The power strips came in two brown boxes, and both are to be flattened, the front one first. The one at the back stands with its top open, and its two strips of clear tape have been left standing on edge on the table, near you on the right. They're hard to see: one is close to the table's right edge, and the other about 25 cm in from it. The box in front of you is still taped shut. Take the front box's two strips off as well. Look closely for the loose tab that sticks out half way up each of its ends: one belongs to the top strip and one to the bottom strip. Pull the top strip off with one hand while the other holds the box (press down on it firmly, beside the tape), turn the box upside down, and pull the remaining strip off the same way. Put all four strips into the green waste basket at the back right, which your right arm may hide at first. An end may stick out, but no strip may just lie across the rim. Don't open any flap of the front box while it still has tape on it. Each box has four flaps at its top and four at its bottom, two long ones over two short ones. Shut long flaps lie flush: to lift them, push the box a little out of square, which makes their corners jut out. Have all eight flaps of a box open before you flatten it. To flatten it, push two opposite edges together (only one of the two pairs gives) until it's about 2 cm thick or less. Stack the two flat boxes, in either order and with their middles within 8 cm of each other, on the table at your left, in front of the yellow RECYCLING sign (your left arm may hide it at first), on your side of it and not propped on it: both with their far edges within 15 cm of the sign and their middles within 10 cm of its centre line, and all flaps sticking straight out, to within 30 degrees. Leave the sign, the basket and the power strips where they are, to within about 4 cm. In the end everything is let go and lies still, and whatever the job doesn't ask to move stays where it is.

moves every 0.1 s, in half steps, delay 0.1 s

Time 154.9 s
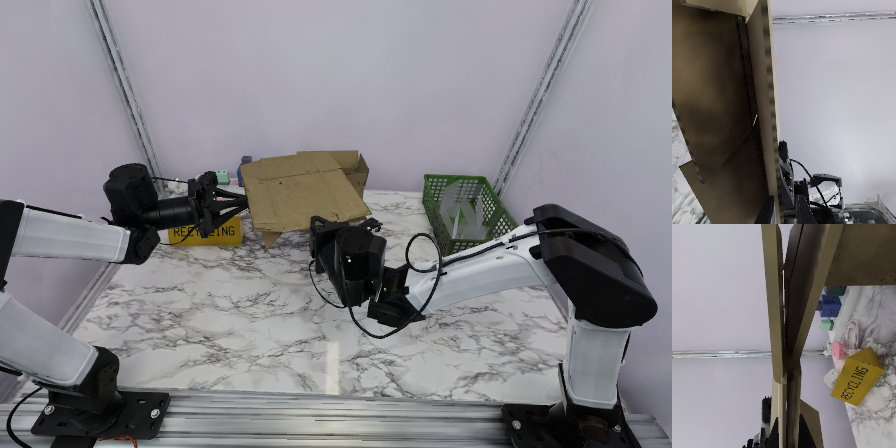C540 R493604375465502594501600498006 L460598381594499533499400499010

R498500496 L452542521486478504500
R496498496 L450544523486476504500
R496494496 L450546523485476502500
R494492498 L455546524483476504500
R494494498 L461544527485476502500
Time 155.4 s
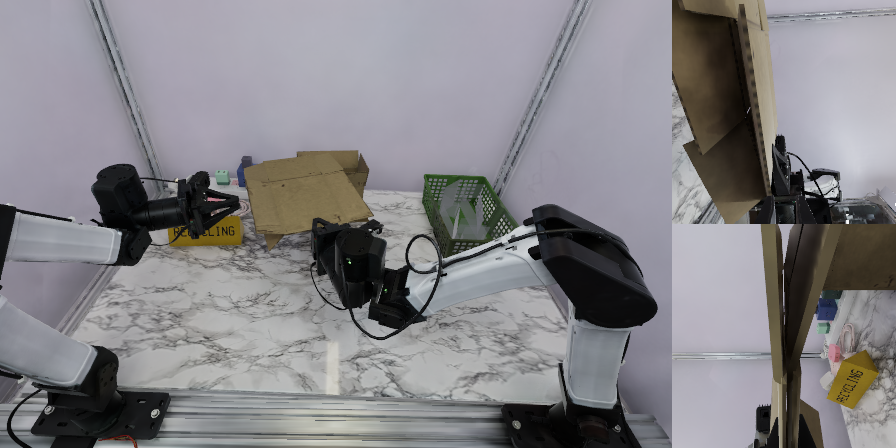C540 R493605375465503594502600498006 L456598379594499533499400498010

R494494498 L466542529485476502500
R494494498 L468544530485476502500
R496496499 L468546533483474501500
L468546533483474501500
L471540533485476502500
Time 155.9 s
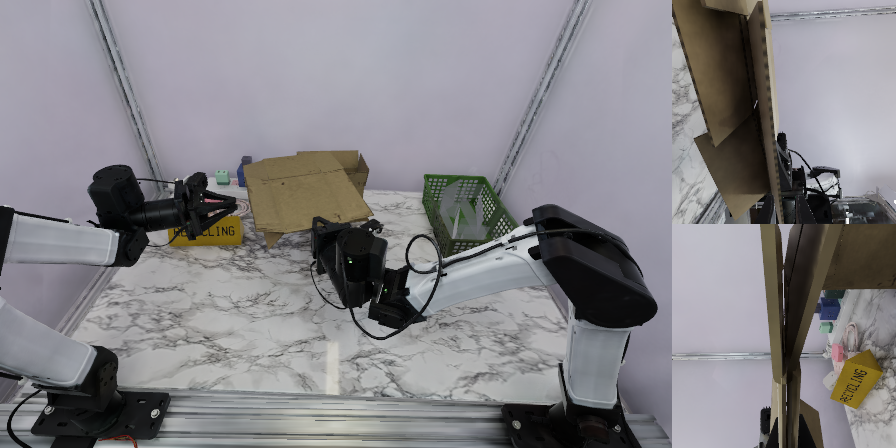C540 R493604375465501594500600499006 L455600379594499534500400499010

L479530530487480502500
L489520525492484501500
L494514516494490500500
L496508510497494500500
hold
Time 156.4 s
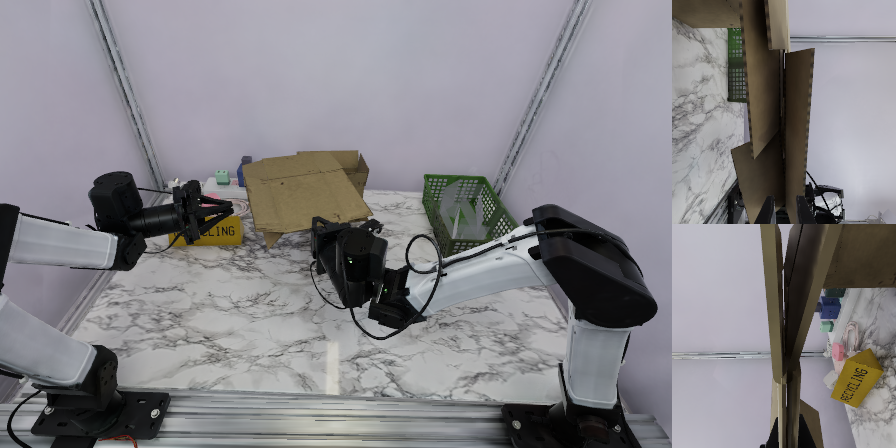C540 R493604375465501593500600499006 L452604382591502542500400505010

hold
L501496499
L503496497
L503496497
L503496497
L501496499
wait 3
R481524488497466497495 L476494470495508530500
R463548475495430493495 L451492443488518562500
R450564466492412488495 L426444442506518580500
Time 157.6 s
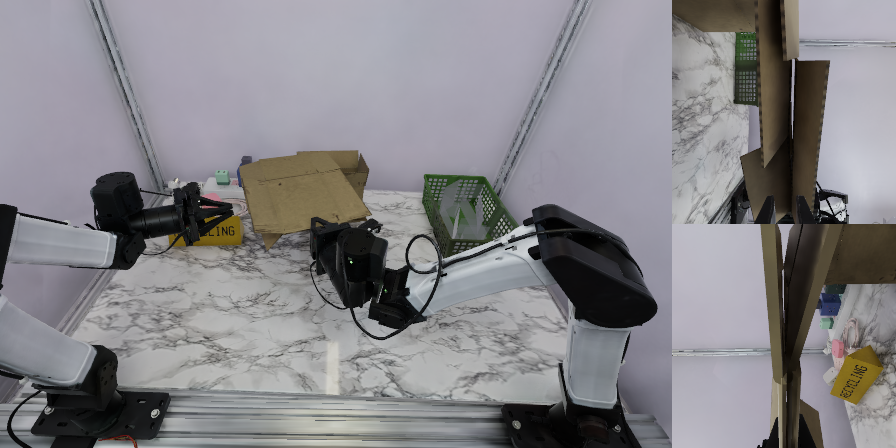C540 R491607374455503589503600498006 L450605383590509543507400506010

R445558459491408486495 L410408442523522595500
R423532451488404489495 L395420434524526609500
R413532444488400487495 L381424424530528623500
R404534442488396484495 L369434413532530635500
R398528450488396484495 L359450402532532645500
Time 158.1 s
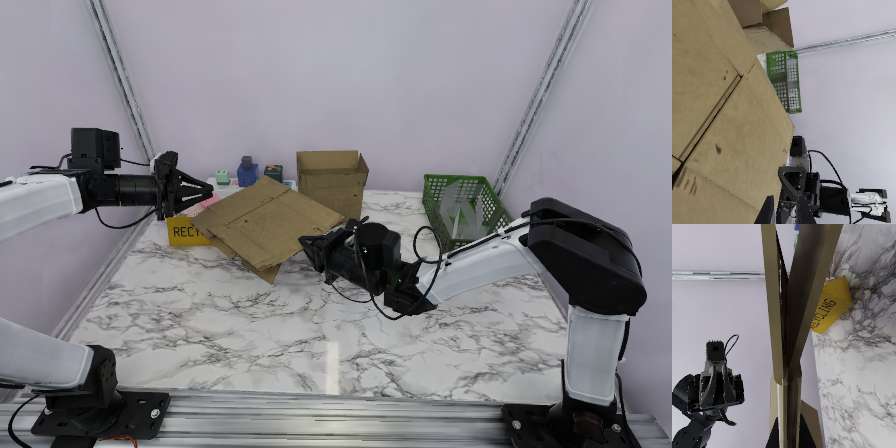C540 R482617371418515555514599493006 L439594386583532546539408494010

R398532455486398485495 L356468388531532653500
R407538458486400482495 L357484381526534654500
R406532470491408489495 L365500381520532649495
R404520482497418495495 L381514393512530634495
R417534491501436501495 L410504423519520608492
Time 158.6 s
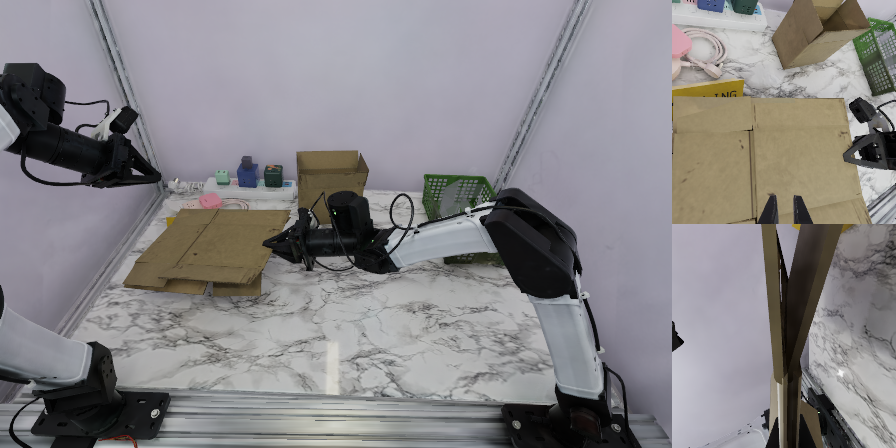C540 R465619370403521511521598496006 L419588377549570552587458475005

R433552491504454504495 L425478461532512587500
R459594485500470500495 L449524485531508559500
R475624483498480496495 L469586496521504534500
R489626485498488496495 L483648504510502516500
R494606489500492500495 L488662516508500509500
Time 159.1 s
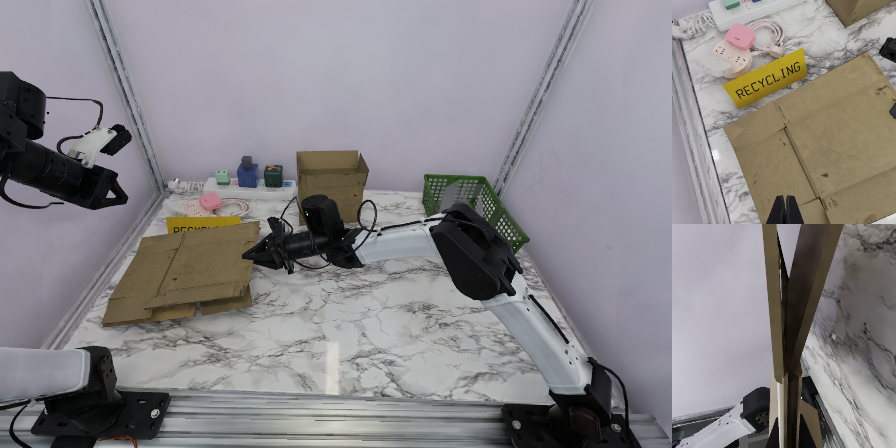C540 R455638371404524489524597498006 L408600367521580556594500465000

R495568493502494504495 L489648530516500506500
R497544492503494505496 L489634536522500506500
R497528492502494504496 L492634533520500504500
R498524493 L494638524516500503500
R498520493 L497626516511500502500
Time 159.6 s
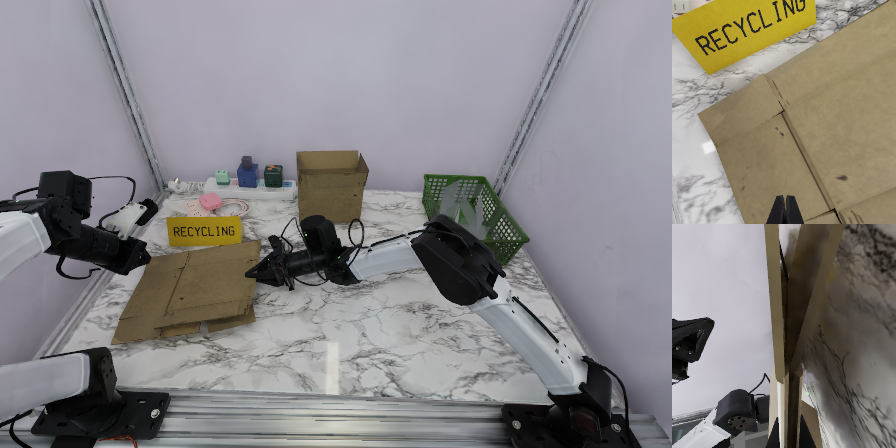C540 R454646370403522488523597499006 L408636366520581554594500465000

R498518493 L497612513507500501500
R498518493 L499582510504500501500
R498516493 L499564504503500500500
R500512494501498499520 L499532507
R501510496500498497520 L499512507
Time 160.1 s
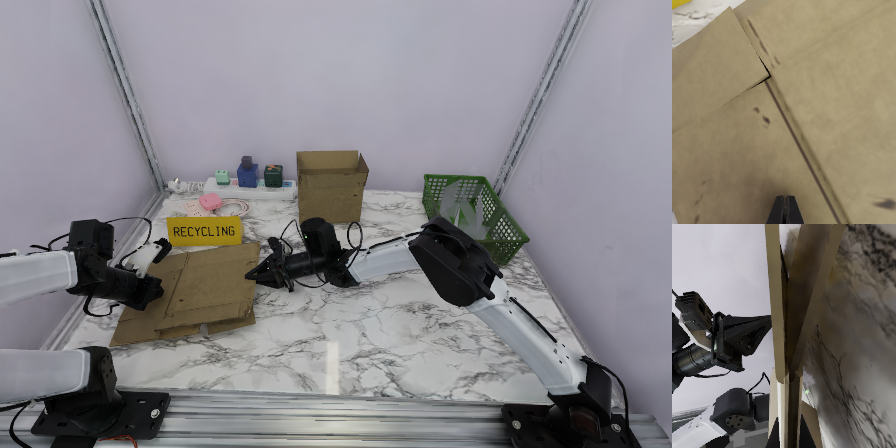C540 R454647370403521487522598500007 L409655364521583552593499464000

R501508496500500497517 L499502507
R501506496
R501506499 L501504499
R501506499 L501504499
R501516499499502492500 L501510501
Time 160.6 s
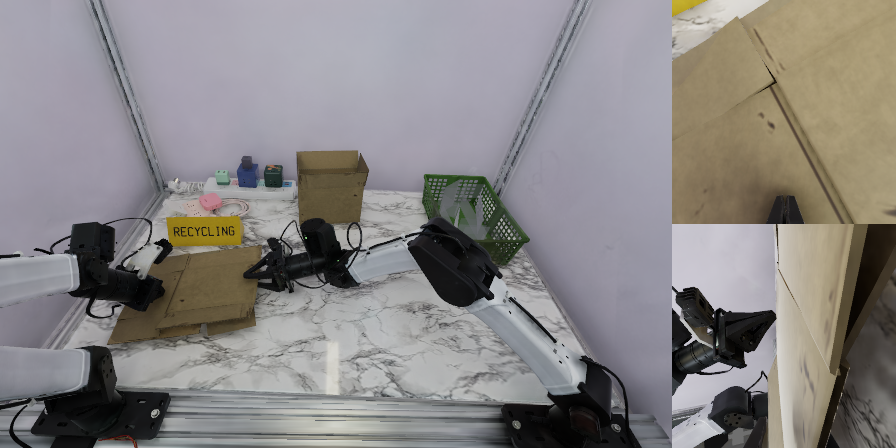C540 R454647370403521486522598500024 L408655365520582554593500464000

R504528498499502486500 L502512504501498499500
R503528497502500486500 L500516503
R501524496505500486500 L501518499
R526516501506502484500 L501514499
R550510507506502484500 L501512499
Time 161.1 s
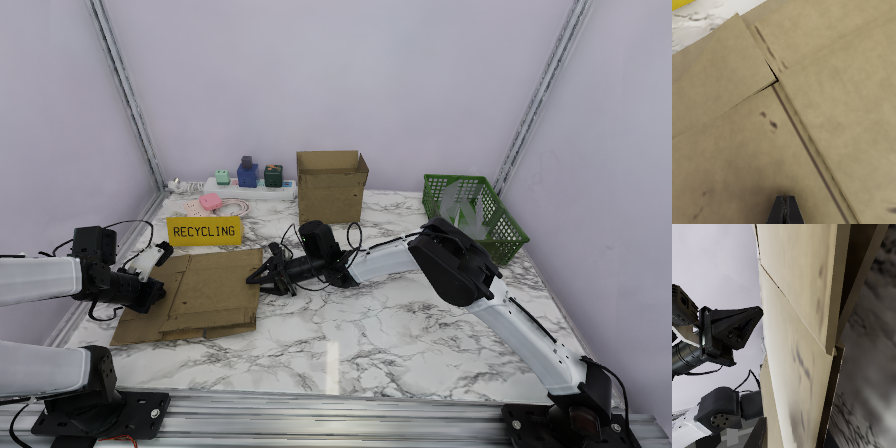C540 R456653369406529485529596501024 L408657365520581555593501464000

R574504510506504481500 L503512497
R589486517506504481500 L502514494497500497500
R592470525505508483500 L502512494
R590462531505508486500 L503508497
R562462520504506493500 L503504497
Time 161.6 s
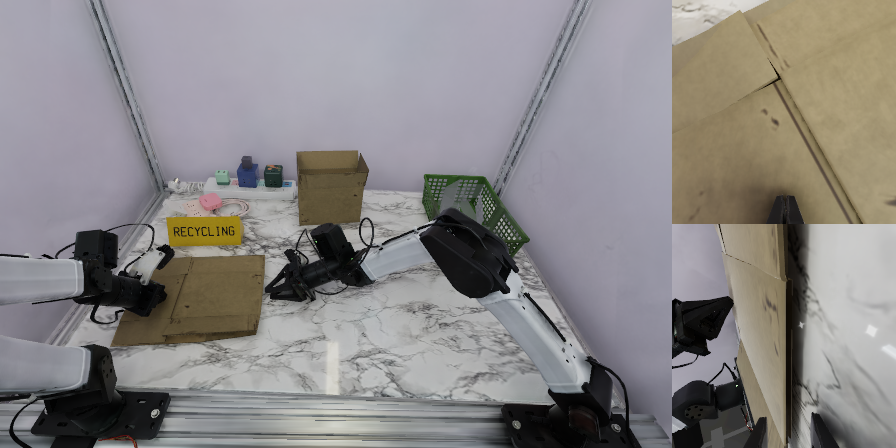C540 R470657369410541486541591501024 L408659365520581554593501464000

R533460511 L503504497
R513464506 L504504496
R505470497 L503504497
R505470497 L504504496
R505470497 L504504496
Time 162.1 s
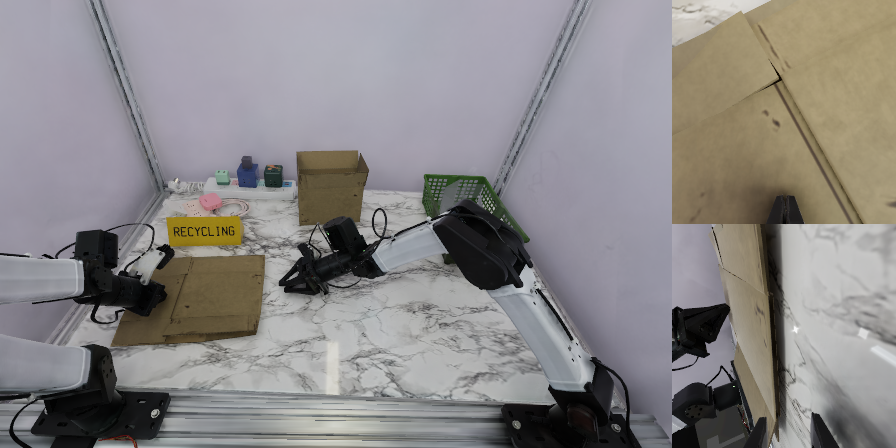C540 R474656372410543488543590501024 L408659366520581555593501464000

R504470498 L502504494
R500472500 L502504494
R499482501 L502504494
L502504494
R501508499 L502504494
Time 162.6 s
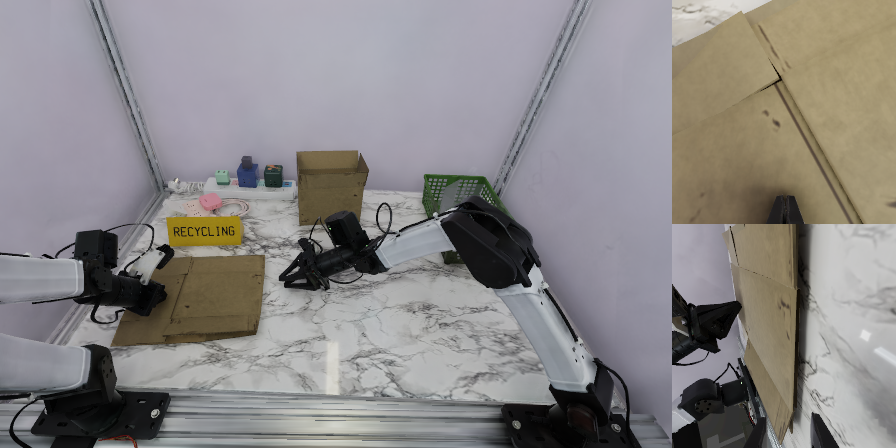C540 R474651372410541489541591503024 L408659366521581555593500464000

R501510499 L502504494
R501510499 L501504496
R500508500 L501502496
R500508500 L501502496
R500508500 L501504496
R500508500 L501502496
R500508500 L501502496
R500508500 L501502496
R548482491520488486500 L511460472489504501514
R592458483539476473500 L521420452480510498506
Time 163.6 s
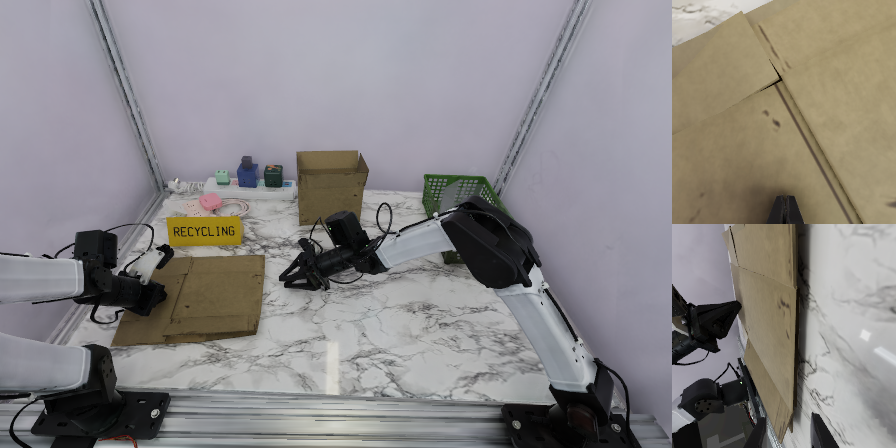C540 R475652371410542488542591504024 L408659365521581554593499464001

R619418501562470472500 L516356476495512506505
R620370531580466482500 L503302527521514513500
R607376566591466487505 L507298565541518520505
R601418573592466483505 L515318580548522527505
R588462575591466476505 L545360594554532532507
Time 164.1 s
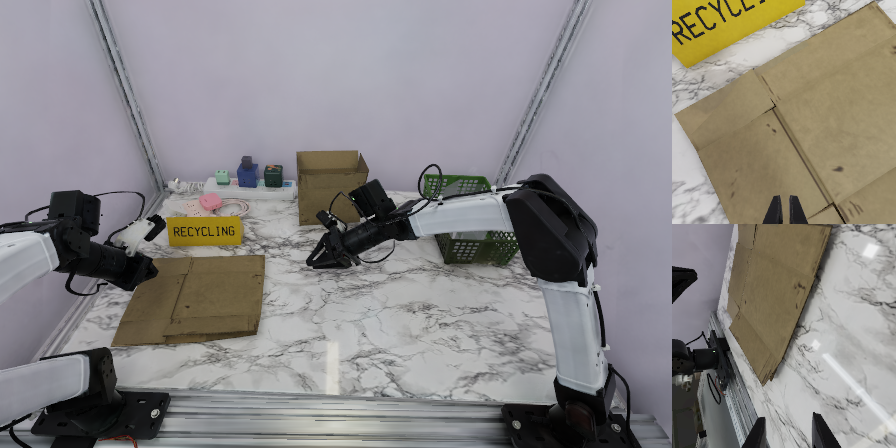C540 R495633376417556494547575547029 L412632366523579557590505457005

R583480576589464475500 L565378611565540536505
R578474575592464475500 L590402628570550538510
R574458582595464477500 L605408644579556538507
R572444585598464480500 L616410653583558536511
R572434590601464482500 L621408655587560534507
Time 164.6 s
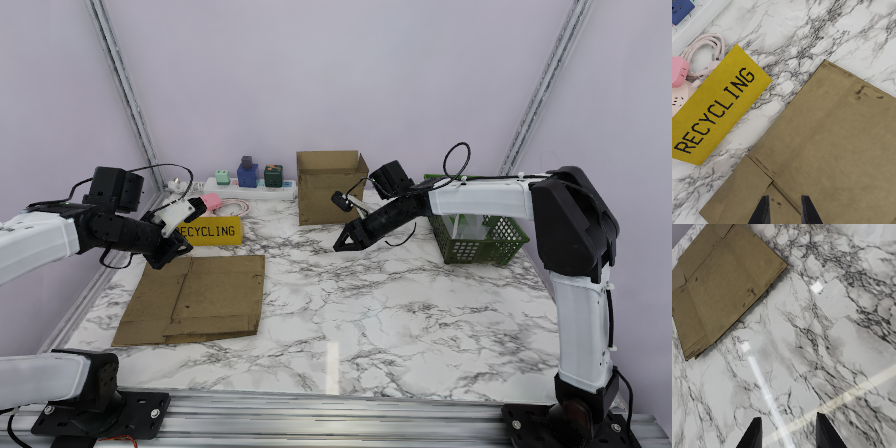C540 R509634388426567507541536584031 L431629379532572561566529430018

R572434593601464482500 L624398658591560530511
R572438590599464481500 L630390661594562527507
R572442588599466481506 L628394666592558523510
R570448586599466481506 L631402666588556519506
R572452585601466480505 L613430672574546512507
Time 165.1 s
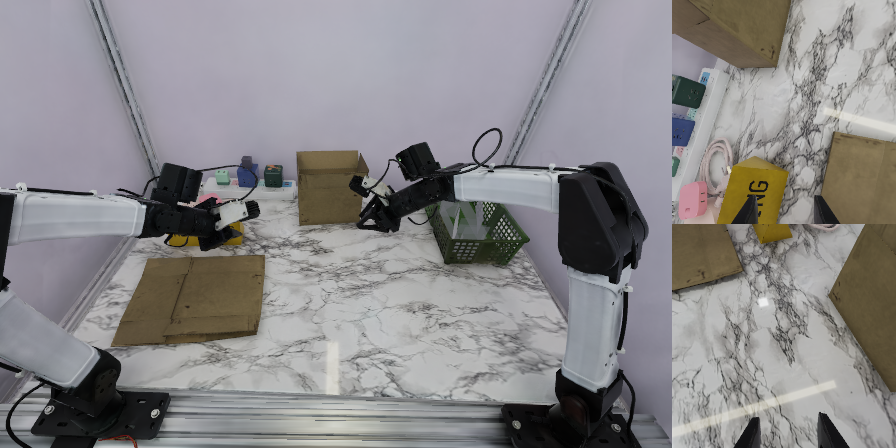C540 R523627404429565527522484596036 L452631401546562564528558424034

R570446586601466480500 L597452674564536506500
R570450593599470481500 L573476677552526501500
R567452596597472481500 L559492675545520500500
R554484614581478484500 L548488663542514497500
R539516628569480486500 L535478654539510495500
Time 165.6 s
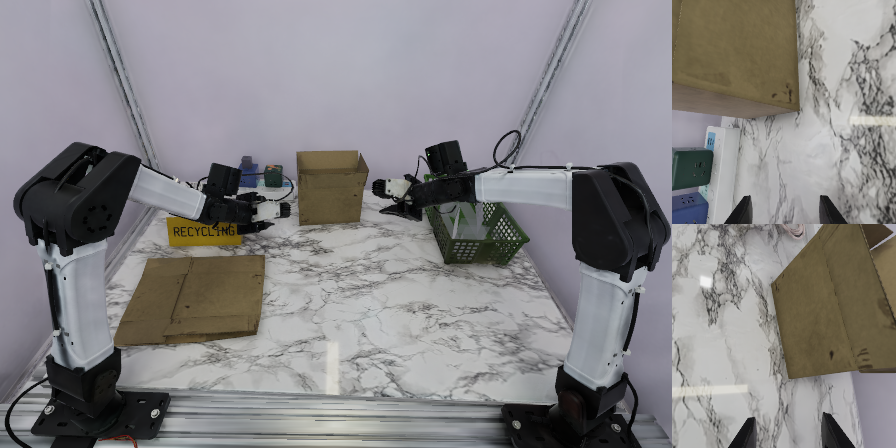C540 R537623420430555546502437578037 L465646427553558562510568428037

R509560644550484488500 L528458626538506493500
R488592652536484489500 L525444608536506492500
R477584640528488493500 L520428577534504492500
R474560626527488497500 L519420560534502492500
R479526599524492503500 L514418547531502492500
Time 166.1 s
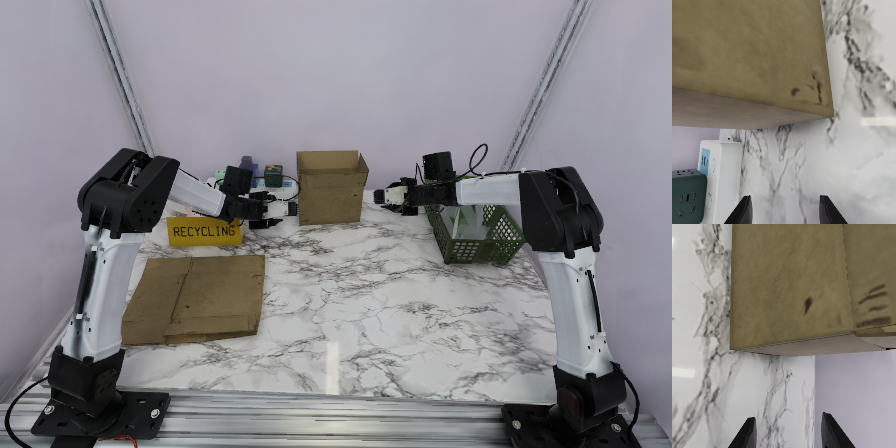C540 R538641446432552551491424565037 L467652439555556563508571430037

R485508580522494506500 L513418546531500492500
R493500547514496505500 L513420543529500491500
R496494529510496504500 L513420543528500493500
R501494517507498504500 L512426540525500493500
R502492515506498505500 L508442531521500494500
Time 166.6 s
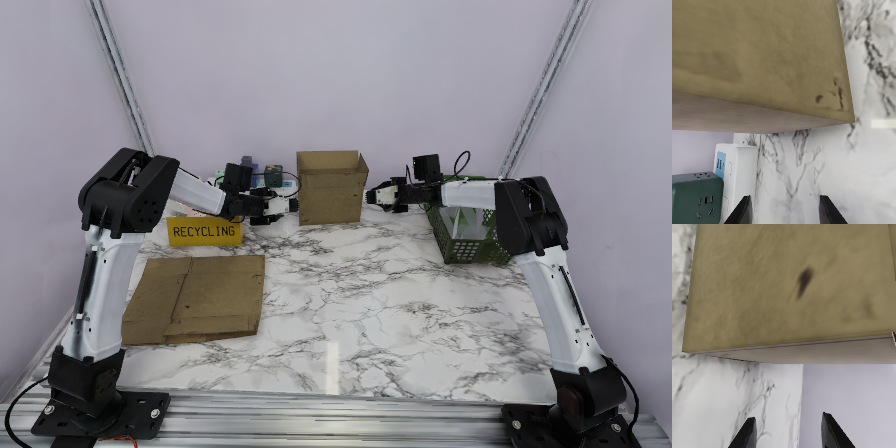C540 R535643453430548553489420559037 L468646442556550566509576435037

R501494514504498504500 L504466517514500496500
R501494514504498504500 L499486504
R502496513 L499496499
R501500508 L497500497
R500504503 L498502496
